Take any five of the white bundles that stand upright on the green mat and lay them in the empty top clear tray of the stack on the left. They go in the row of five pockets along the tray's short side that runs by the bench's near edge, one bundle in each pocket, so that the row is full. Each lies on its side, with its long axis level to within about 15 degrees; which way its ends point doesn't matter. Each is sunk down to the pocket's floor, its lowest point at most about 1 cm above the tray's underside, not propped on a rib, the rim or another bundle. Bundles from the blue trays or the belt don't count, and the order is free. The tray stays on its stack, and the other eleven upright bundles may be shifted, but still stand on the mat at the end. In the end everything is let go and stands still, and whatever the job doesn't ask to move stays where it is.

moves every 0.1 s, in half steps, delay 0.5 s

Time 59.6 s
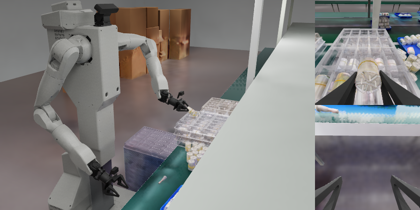C520 R453756586581540458454499411089e335666651 L557690732585530456454500411039e477594821 E500536

L513490490496500495490e496514497
L511494486496502495490e496516497
L507496488
L502498490
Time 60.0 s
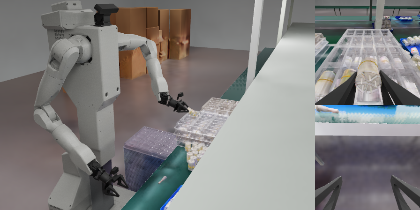C520 R453756586581540458454499411089e335666651 L558692735586525455454499411039e477596820 E500536

L506486488
L515476486
L515474486497500495490
L515474486497500495490
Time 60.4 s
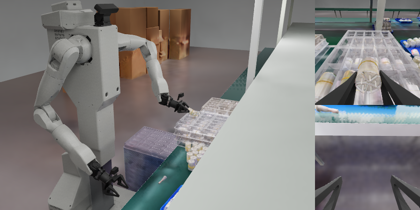C520 R453756586581540458454499411089e335666651 L559694735586523455454499411039e476597820 E500536

L512480488
L507486492
L502492495
L501496497
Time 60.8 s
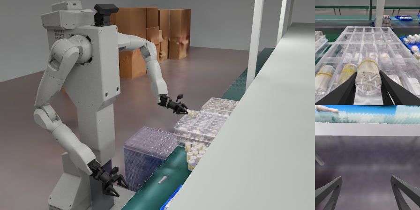C520 R453756586581540458454499411089e335666651 L557695735586525454453499412039e476598820 E500536

hold
L502496499
hold
hold
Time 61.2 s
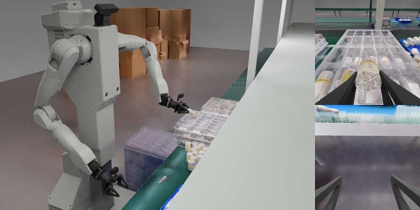C520 R453756586581540458454499411089e335666651 L559693734586523454453499412039e476598820 E500536

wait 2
L501504497
L502512495
L501518493
L501520497
L498518501
L497516504
L497516504
L495518503
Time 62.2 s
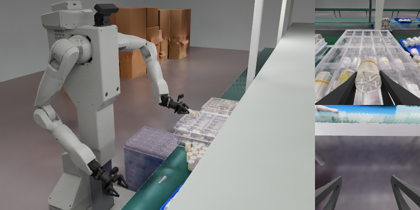C520 R453756586581540458454499411089e335666651 L559695733586523454453499412039e477600819 E500536

L494516501
L494512501
L495508503500500500519e490508502
L494506505500500500519e490506502
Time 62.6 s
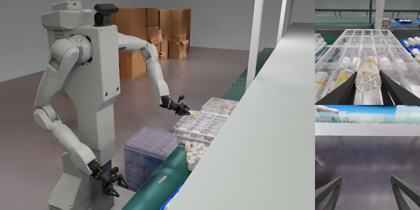C520 R453756586581540458454499411089e335666651 L560697732586522455454499411039e478602818 E500536

L490510507503500501514
L486514507
L493508503
L495506503
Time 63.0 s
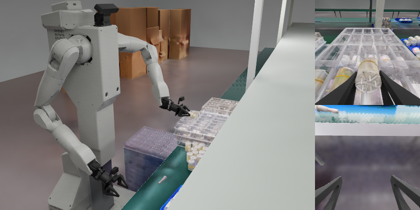C520 R453756586581540458454499411089e335666651 L561698732587521454454499411043e478603817 E500536

L495504503
L497502504
hold
hold
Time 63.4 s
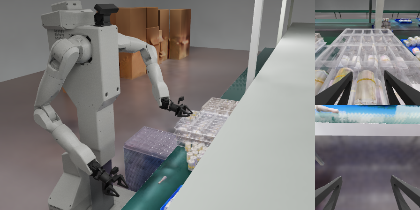C520 R453756586581540458454499411089e335666651 L560698732586521454453499412056e477604817 E500536

hold
L499488498501502502500
L500478496
L501456493503504501507
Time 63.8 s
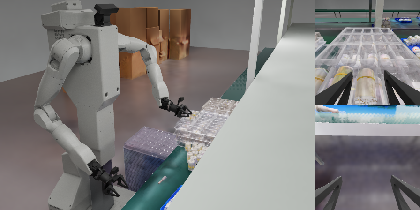C520 R453756586581540458454499411089e335666651 L560699732586521454453500412056e477604818 E500536

L505442491504504500507
L508452465514512502505
L507472441522522505500
L503486423523526507500
L501490418523526507500
L503492417523526507500
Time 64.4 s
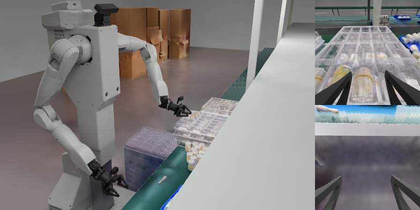C520 R453756586581540458454499411089e335666651 L558696731584525453451501413062e476601819 E500536

L502492415523526507500
L503490417522526505500
L502492415520526506500
L502494415521526508500e523530469
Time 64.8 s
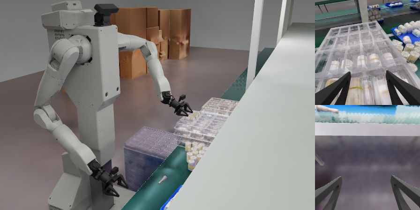C520 R453756586581540458454499411089e335666651 L558695720574540446437513423063e478599818 E500536

L504494414523526507500e525534464
L498502417523526507500
L485520423525526510500
L501502446513516505500
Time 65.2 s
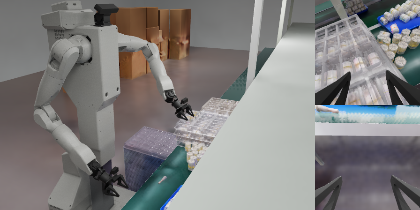C520 R453756586581540458454499411089e335666651 L556696705561554442423521439063e482602814 E500536

L509490440512516503500
L508498437520520504500
L509496449514514502500
L501496433511516504500
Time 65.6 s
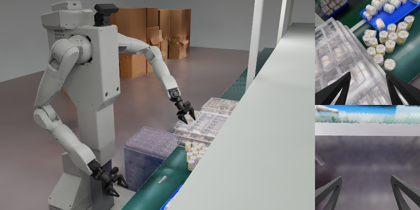C520 R453756586581540458454499411089e335666651 L554699691545569443412525460063e488608807 E500536

L496506431519522507500
L503506450514516502500
L508492432510516502500
L502500430519522507500
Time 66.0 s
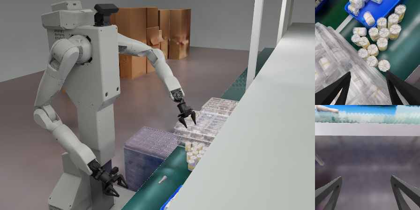C520 R453756586581540458454499411089e335666651 L556700680538576447408526472063e494612799 E500536

L511500448514516502500
L507492430512516501500e533510434
L501500428518520505500
L505506449515514504500
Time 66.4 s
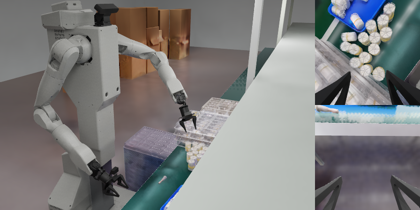C520 R453756586581540458454499411089e335666651 L553703671526583451404523487063e500616789 E500536

L502494430512518503500
L501500428519522507500
L515498447516514501500
L508490428512518501500
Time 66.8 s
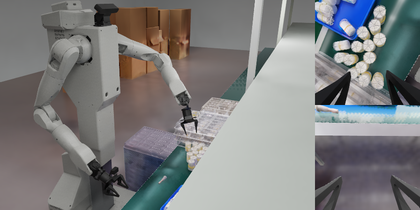C520 R453756586581540458454499411089e335666651 L554707662517591462402520503063e507617777 E500536

L499498428518522505500
L510500447514516502500
L503492428512518503500
L501498431516520506500e507506404
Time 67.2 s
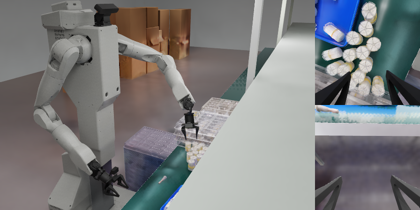C520 R453756586581540458454499411089e335666651 L553710651509595472402514517063e513617762 E500536

L511502444516516501500e498516417
L496510444508512503500
L483528464507512506500
L496532478508508503500
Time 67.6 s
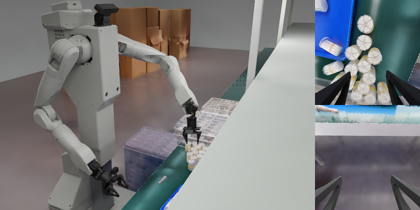C520 R453756586581540458454499411089e335666651 L551711642501598482405506530063e518616746 E500536

L503518479505506502500e486524465
L501510479503506501500e483526473
L493514481503506501500
L488518493504504503500
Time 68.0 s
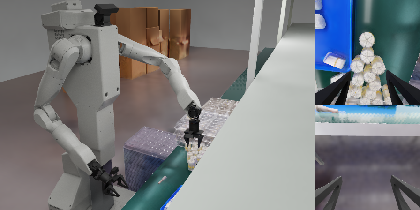C520 R453756586581540458454499411089e335666651 L552714632498600491408502539063e518618732 E500536

L497510493
L499508494
L503510496e485522496
L501508497e485522496
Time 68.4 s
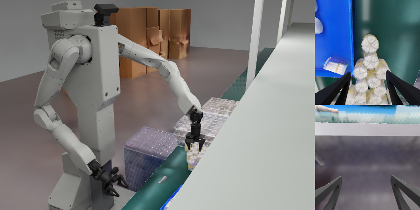C520 R453756586581540458454499411089e335666651 L553717630497600495409500542063e516621726 E500536

L492508497
L491504500
L496498497
L498496496
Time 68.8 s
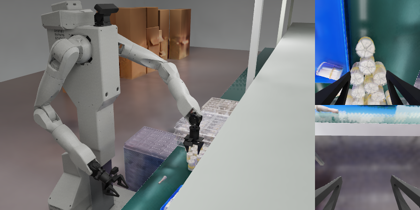C520 R453756586581540458454499411089e335666651 L554720629498600496410500543063e515623724 E500536

L500494496
L500494496
L498496496
hold
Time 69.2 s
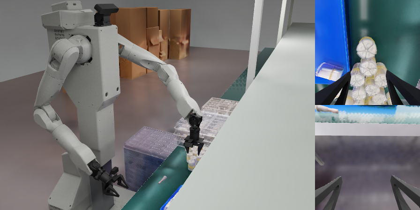C520 R453756586581540458454499411089e335666651 L553721630498600496410500543063e513625724 E500536

hold
hold
hold
L501510502
L503522505
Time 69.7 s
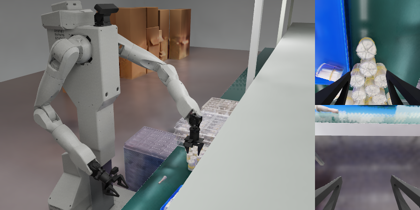C520 R453756586581540458454499411089e335666651 L553721629497600495410500543063e513626723 E500536

L503532505
L497536504
L496530502
L496520500
L497514499
L500514500e487516491
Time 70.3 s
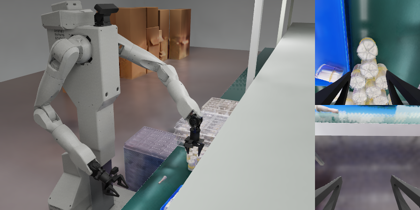C520 R453756586581540458454499411089e335666651 L554724630497600495410500543063e512627722 E500536

L501516502e485516492
L495520504
L494518505503502501493
L497512504503502501493
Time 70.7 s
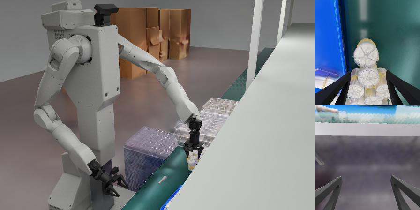C520 R453756586581540458454499411089e335666651 L553729629497600495410499543063e510629721 E500536

L500506500500500500468
L500502500500500500472
L499502503502500499485
L501502502502500499489
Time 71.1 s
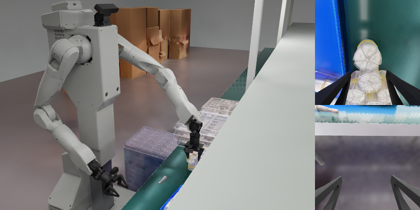C520 R453756586581540458454499411089e335666651 L553731629497600495410499544061e509631719 E500536

L501500502500500500489
L501500502500500500489
hold
hold
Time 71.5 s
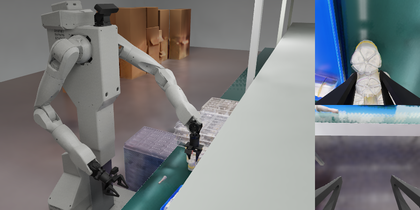C520 R453756586581540458454499411089e335666651 L553732629497600496410499544040e508631719 E500536

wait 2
L502490499
L505480497
L511462495
L512448492
L520426495
L519414498
L517410503
